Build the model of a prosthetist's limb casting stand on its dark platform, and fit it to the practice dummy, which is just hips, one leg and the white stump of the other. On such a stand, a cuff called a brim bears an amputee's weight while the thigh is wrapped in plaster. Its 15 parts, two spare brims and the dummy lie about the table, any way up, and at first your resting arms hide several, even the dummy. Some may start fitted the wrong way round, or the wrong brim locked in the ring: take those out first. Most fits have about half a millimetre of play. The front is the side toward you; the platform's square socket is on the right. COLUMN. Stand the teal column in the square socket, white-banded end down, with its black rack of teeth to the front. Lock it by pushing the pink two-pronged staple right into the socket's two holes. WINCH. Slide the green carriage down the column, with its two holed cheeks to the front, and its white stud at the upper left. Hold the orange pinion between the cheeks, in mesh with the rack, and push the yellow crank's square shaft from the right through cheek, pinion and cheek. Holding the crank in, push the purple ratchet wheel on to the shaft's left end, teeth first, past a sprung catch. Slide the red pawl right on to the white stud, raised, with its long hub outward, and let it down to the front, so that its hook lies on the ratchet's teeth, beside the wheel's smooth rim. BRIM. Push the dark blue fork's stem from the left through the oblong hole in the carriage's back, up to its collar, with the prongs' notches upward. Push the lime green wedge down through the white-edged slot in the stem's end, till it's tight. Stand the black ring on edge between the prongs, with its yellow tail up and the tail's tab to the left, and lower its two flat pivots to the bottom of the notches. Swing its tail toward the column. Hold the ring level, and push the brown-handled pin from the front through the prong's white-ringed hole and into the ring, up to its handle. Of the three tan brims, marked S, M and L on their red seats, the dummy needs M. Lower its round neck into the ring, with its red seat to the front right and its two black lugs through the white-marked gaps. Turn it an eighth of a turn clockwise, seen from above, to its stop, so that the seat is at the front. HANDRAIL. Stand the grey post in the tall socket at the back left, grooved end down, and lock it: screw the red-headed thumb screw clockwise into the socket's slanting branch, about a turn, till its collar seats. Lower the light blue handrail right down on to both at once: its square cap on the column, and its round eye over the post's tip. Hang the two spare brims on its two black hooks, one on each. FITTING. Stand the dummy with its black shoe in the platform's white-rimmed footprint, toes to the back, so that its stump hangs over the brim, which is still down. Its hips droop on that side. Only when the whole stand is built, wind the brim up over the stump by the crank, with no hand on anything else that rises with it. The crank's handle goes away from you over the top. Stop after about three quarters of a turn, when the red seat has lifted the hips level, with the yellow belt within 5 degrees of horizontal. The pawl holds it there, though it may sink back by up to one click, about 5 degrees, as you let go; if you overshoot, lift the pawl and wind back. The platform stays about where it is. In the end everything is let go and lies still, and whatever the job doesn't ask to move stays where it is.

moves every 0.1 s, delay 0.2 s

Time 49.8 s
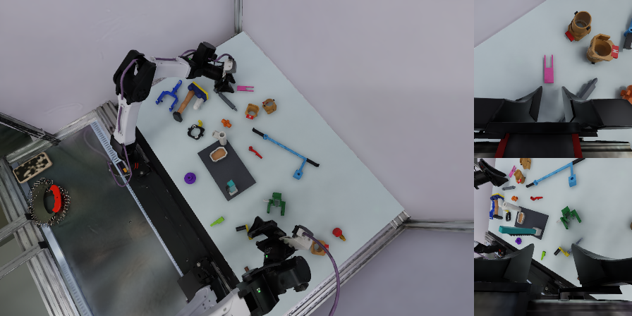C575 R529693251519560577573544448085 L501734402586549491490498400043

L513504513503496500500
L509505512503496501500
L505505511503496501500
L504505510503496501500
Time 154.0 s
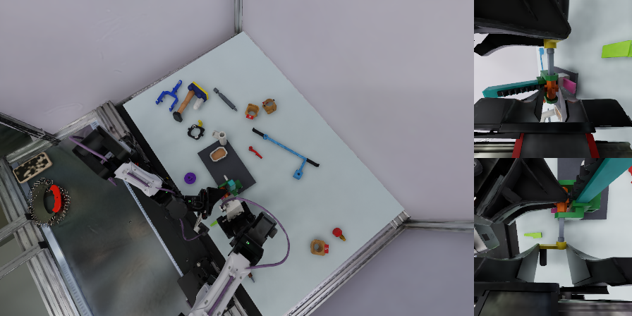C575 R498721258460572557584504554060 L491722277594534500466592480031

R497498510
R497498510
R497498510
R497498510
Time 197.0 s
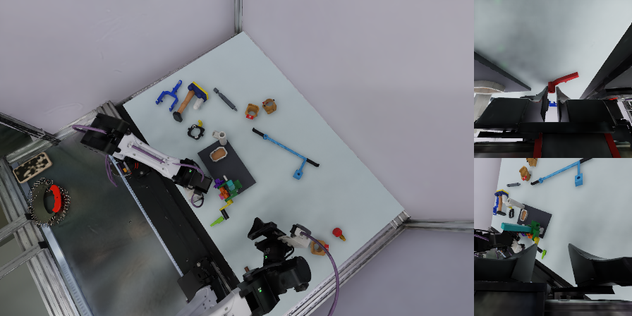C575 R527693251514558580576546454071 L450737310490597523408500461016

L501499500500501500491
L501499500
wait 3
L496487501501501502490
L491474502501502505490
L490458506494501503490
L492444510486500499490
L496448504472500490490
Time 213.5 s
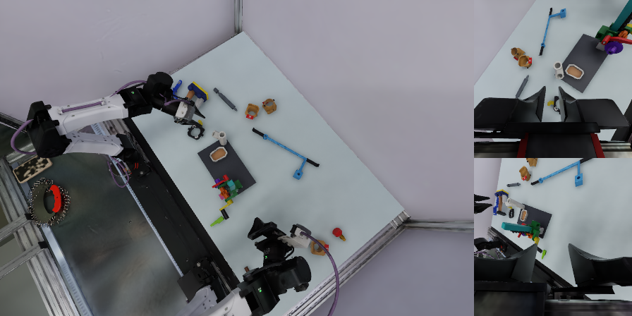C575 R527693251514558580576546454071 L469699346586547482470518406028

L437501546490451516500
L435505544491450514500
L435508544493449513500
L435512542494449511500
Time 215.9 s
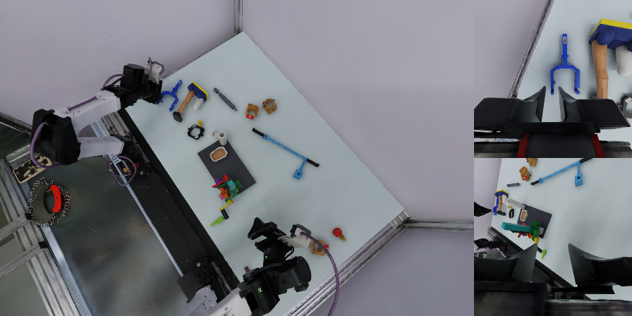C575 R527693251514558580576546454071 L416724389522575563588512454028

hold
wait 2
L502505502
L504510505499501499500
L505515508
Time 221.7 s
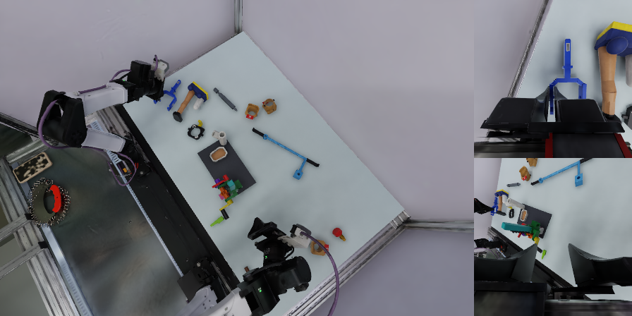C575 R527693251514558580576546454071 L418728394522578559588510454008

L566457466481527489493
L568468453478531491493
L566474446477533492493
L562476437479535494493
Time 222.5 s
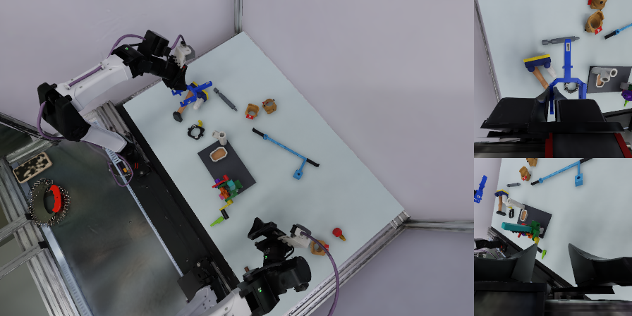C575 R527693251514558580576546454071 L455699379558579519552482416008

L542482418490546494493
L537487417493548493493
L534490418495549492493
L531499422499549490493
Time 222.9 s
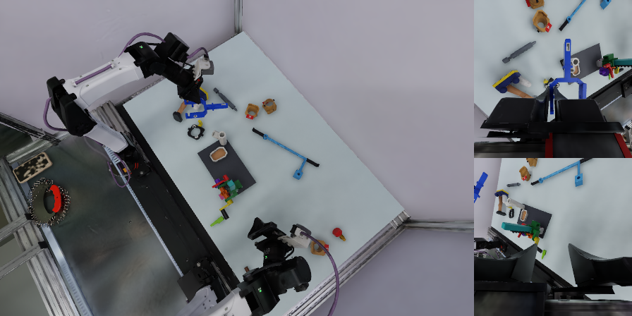C575 R527693251514558580576546454071 L471691359564576487512473404008

L529505426501548488493
L529516432505548486493
L531523437507547484493
L533535447510544483493
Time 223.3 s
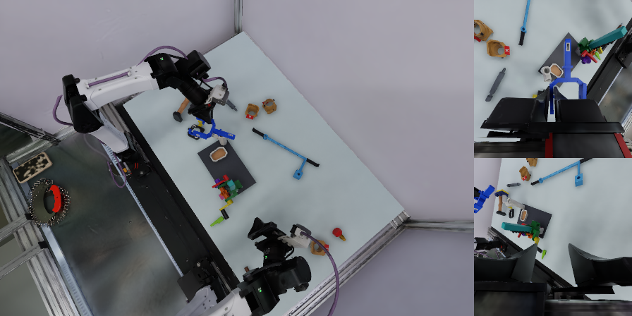C575 R527693251514558580576546454071 L481692338556571458465475410008

L534545454511541482493
L528549467509533485493
L520552475508526489493
L512548483505519493493
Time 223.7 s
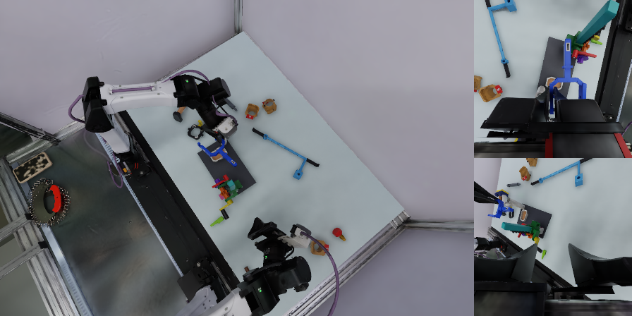C575 R527693251514558580576546454071 L491702322545570444429490430008

L508542488504514495493
L503534490502510498493
L499530490501508500493
L496522491500505501493
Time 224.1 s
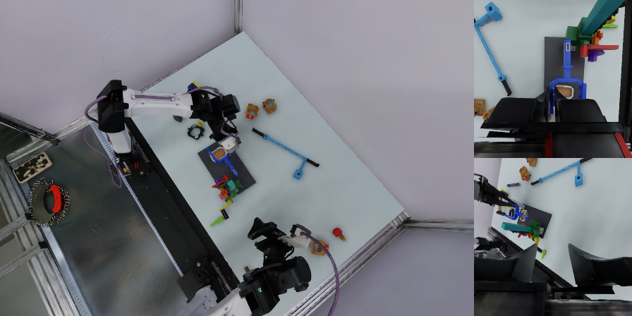C575 R527693251514558580576546454071 L496715319539571442417500444008

L493516491500504502493
L492512491499503503493
L491510491499503503493
L491510492499502503493
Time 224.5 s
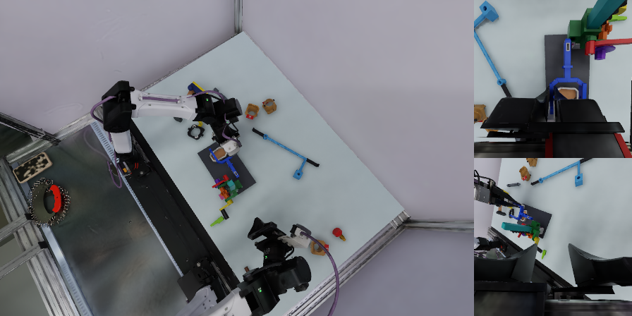C575 R527693251514558580576546454071 L498719319539571441415502447008

L491510492499502503493
L492509492499502503493
L494506495
L497502497
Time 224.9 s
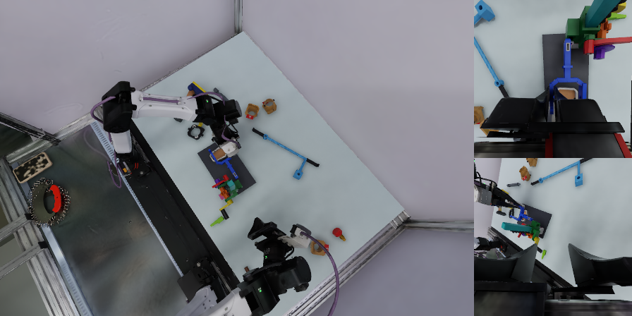C575 R527693251514558580576546454071 L497721318537571441415501448008

L498502499
hold
hold
hold
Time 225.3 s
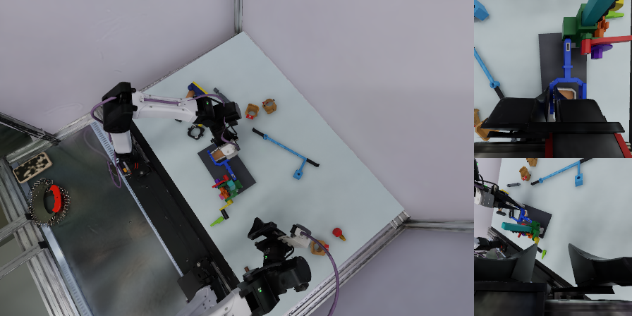C575 R527693251514558580576546454071 L496722317536572440414500449008

L500500499
L501500498499500499493
L501500498
L501500498
L502498497
L503498497
L502498496
L502498496
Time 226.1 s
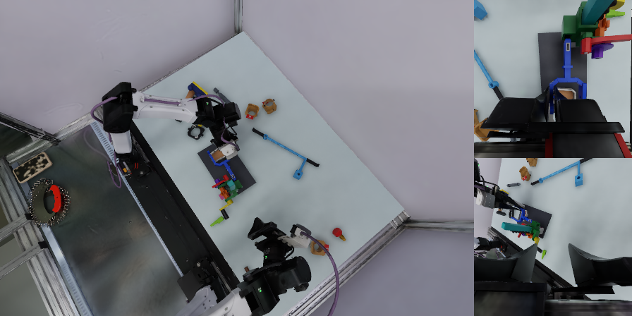C575 R527693251514558580576546454071 L496722317536572440414500449008

L502498496
L502498496
L502498497
L502499497
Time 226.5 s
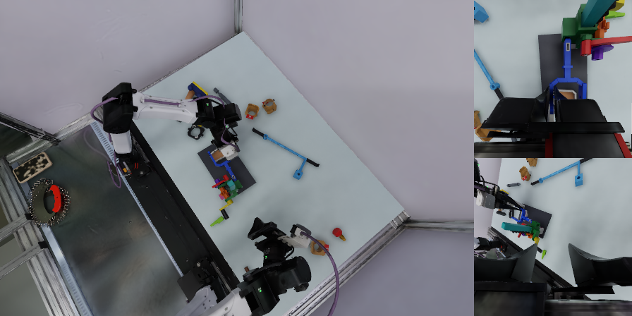C575 R527693251514558580576546454071 L496722316536572440414501449008

L503499496499498501493
L504499496
L504499495
L504499496
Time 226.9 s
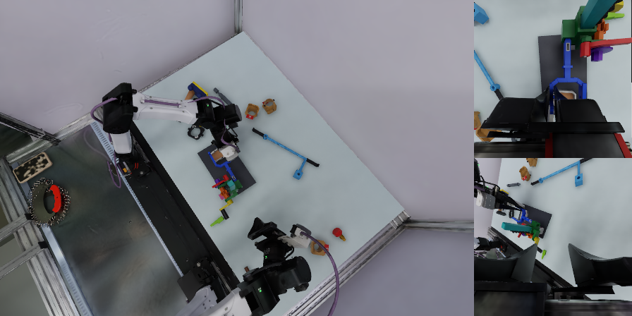C575 R527693251514558580576546454071 L497722315536571440414501450008

L503498496
L502498496
L502499497
L501499498
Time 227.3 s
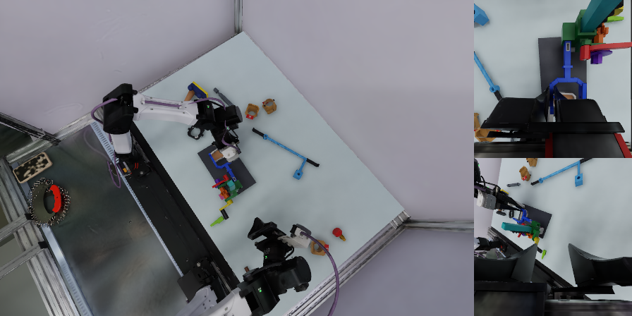C575 R527693251514558580576546454071 L497722314536571440414501449008

hold
hold
hold
L502498499
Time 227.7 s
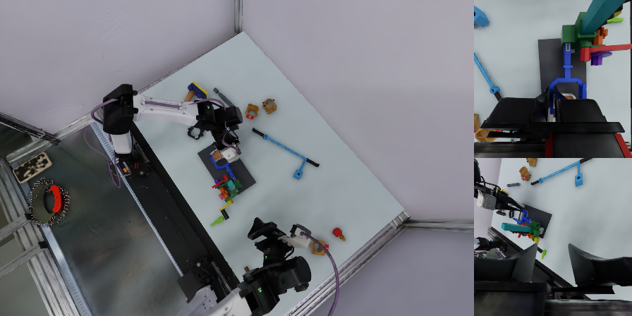C575 R527693251514558580576546454071 L497722313537571440414501449008

L503498497500497499493
L505498495
L506497493
L504497496
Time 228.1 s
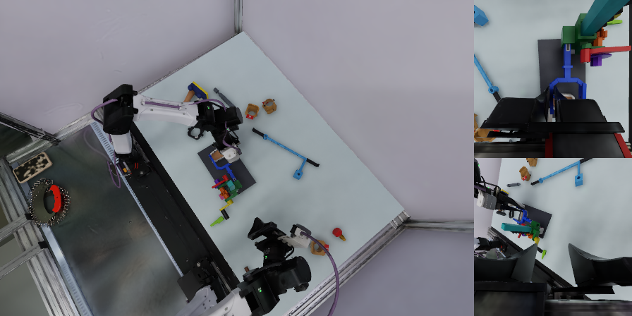C575 R527693251514558580576546454071 L497722313537571440415500448008

L504497496
L505497495
L505497495
L506497495
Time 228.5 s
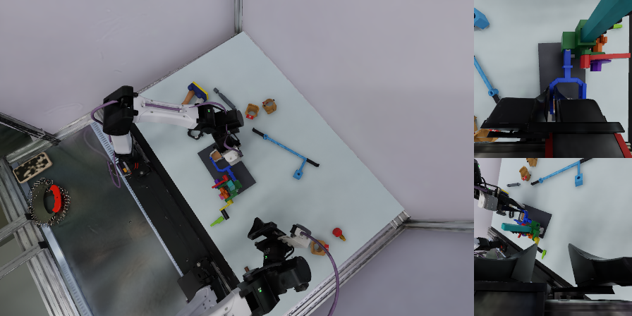C575 R527693251514558580576546454071 L499722311537571440415500447008

L506497494
L506498495
L507498494
L507497493
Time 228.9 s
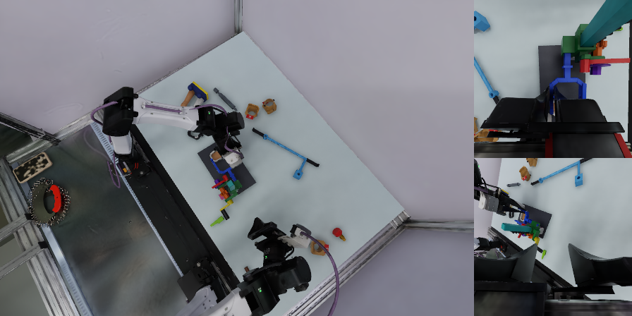C575 R527693251514558580576546454071 L499722309538571440415501447008

L507497494
L507497493
L508497492
L507497494
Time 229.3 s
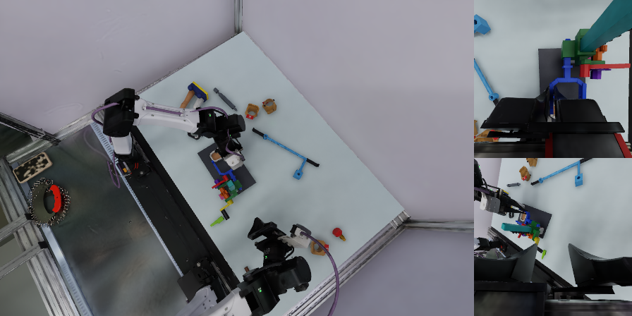C575 R527693251514558580576546454071 L500722307538570440415501447008

L507497494500501500493
L507496494
L506496493
L505495493
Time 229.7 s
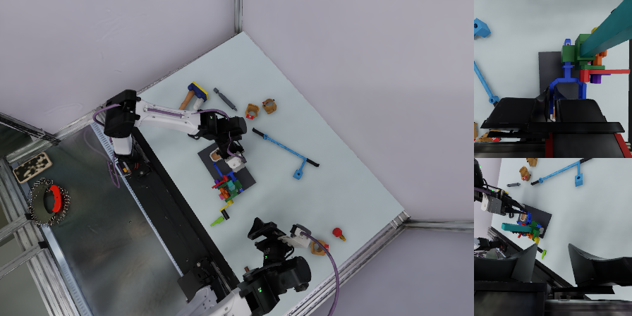C575 R527693251514558580576546454071 L502722305538570440415501447008

L503496496
L502497498
L502497499
L502497499
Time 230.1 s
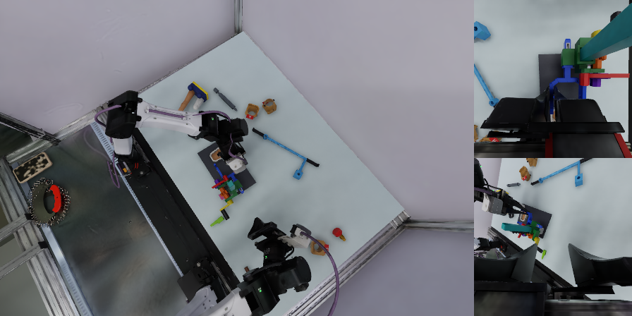C575 R527693251514558580576546454071 L503722304538570440415500447008

L502497499
L502497499
L502497499
L502497499
L502497499
L501497499
L501497499
L501497499
L501498499
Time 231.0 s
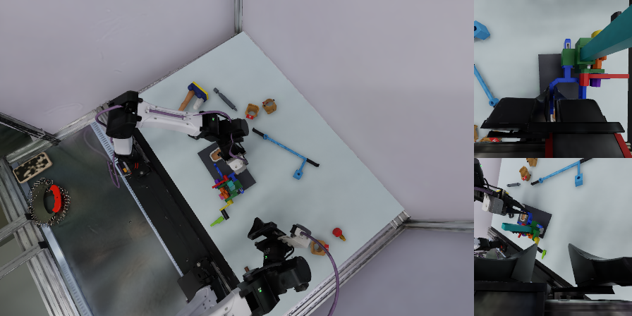C575 R527693251514558580576546454071 L503722304537571440415500447008

L501498499
L501498499
L501498499
L501498499
L501498499
L501498499
L501498499
L501498499
L501498499
L501498500
L501498500
L501498499
hold
L501498500
L501500505
L502502511500499500493
L502502510500499500518
L501502510500499500518
L501503507500500500516
L499506508
L499507509
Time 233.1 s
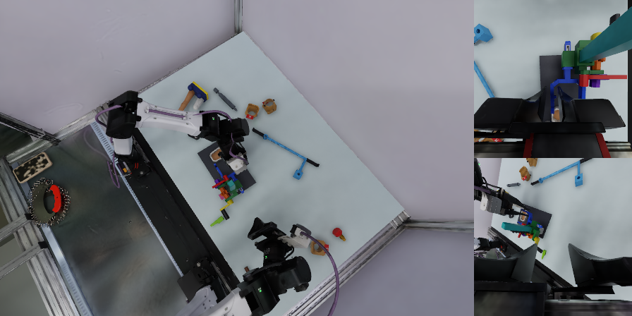C575 R527693251514558580576546454071 L503721304538570440415501447024

L498507509
L498507509
L498507508
L498507506
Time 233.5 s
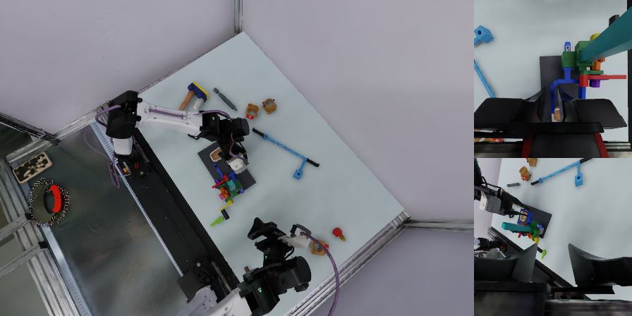C575 R527693251514558580576546454071 L504721304538570439415501448025

L488497505500501503500
L479486506500502505500
L473474515501502504500
L472462522502502502500
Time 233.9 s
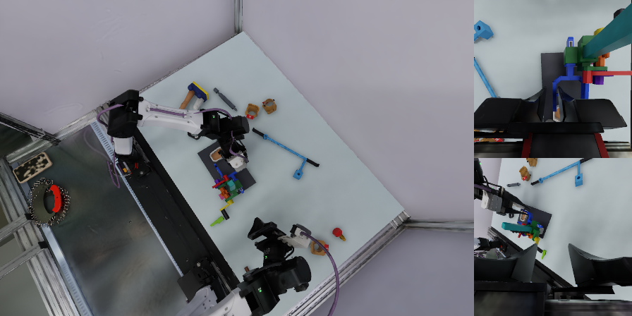C575 R527693251514558580576546454071 L503722306537571440415500448025

L466445513509510495500
L459434499514519490500
L454439477519529489500
L454450465523535489500
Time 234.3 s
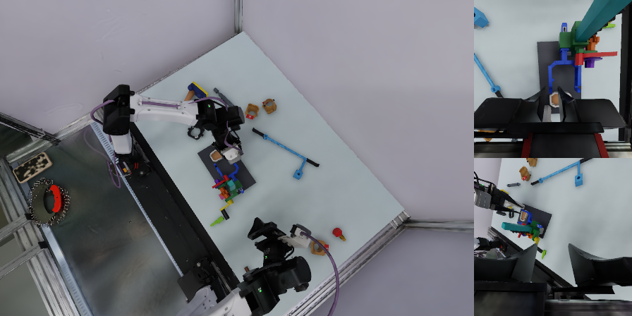C575 R527693251514558580576546454071 L496715312533573441413499450025

L458468458526538492506
L461483460527538494506
L466491464528537495507
L471492467528537494500
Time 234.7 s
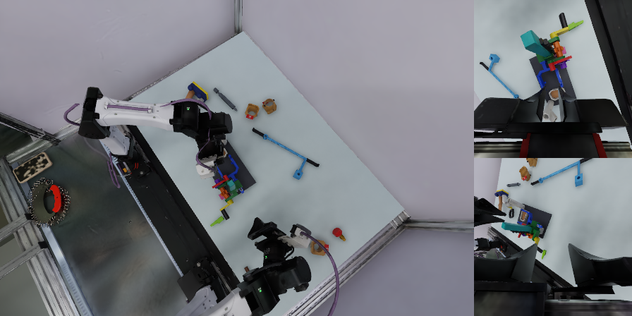C575 R527693251514558580576546454071 L486700299524579443403517484028

L478494467528537493507
L483498467529537492505
L489508467530536493500
L493516466531535494500
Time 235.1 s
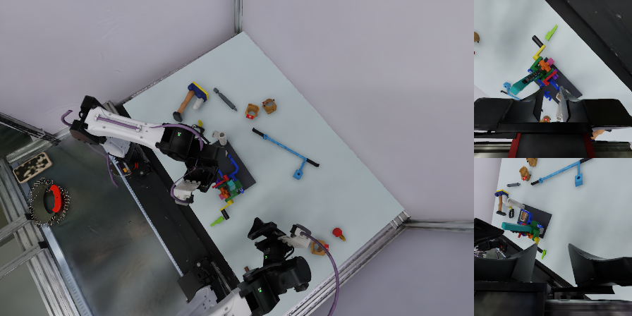C575 R527693251514558580576546454071 L478696284510589455407524527036

L500522464532535493500
L506524462532535491500
L511533459530533490500
L514540458529532489500
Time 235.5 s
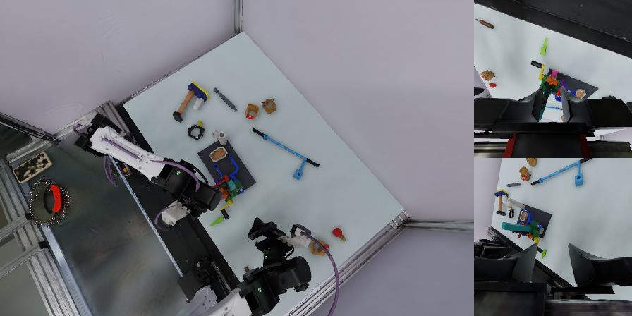C575 R527693251514558580576546454071 L477701268502597474426519565037

L515545466524525490500
L516545473519519491500
L515537486512511492500
L515528495507505492500
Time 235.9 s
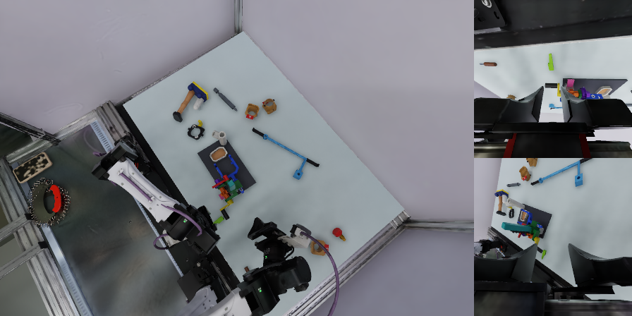C575 R527693251514558580576546454071 L478716251502600495452505588037

L511520503505502494500
L504520509506501497500
L500517511507500498500
L500513512507500499500
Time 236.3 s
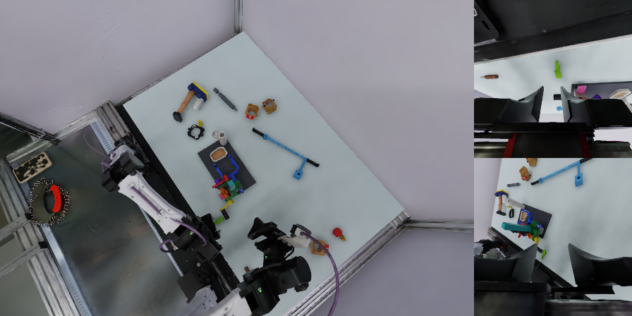C575 R527693251514558580576546454071 L481724247506600498458504591037

L500508511507500498500
L500505511506500498500
L499505511507500498500
L499505512507499499500
